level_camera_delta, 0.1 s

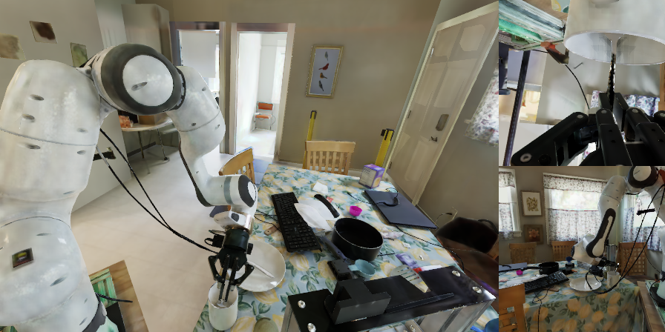R -38 508 332, -16 38 -91, 98 17 -10, 11. Camera 650, 2 40 91, 100 -5 0

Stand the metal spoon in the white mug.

R500522513501504497489
